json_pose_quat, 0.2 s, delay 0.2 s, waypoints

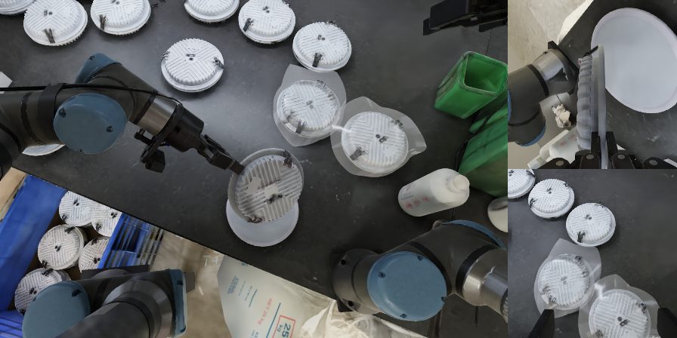R 377 -351 437, 50 3 -87, 4 -100 -2, 87. L 261 -10 184, -38 -71 -59, 65 24 -72, 7. Camera 60 -9 757, 32 -6 -95, -8 -100 4
{"right": {"position": [0.377, -0.351, 0.437], "rotation": [0.012, -0.966, -0.016, -0.258], "gripper": 0.087}, "left": {"position": [0.261, -0.010, 0.184], "rotation": [0.004, -0.415, -0.789, 0.454], "gripper": 0.007}}

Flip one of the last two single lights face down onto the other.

{"right": {"gripper": 0.088}, "left": {"position": [0.232, -0.024, 0.176], "rotation": [0.125, -0.281, -0.841, 0.445], "gripper": 0.000}}
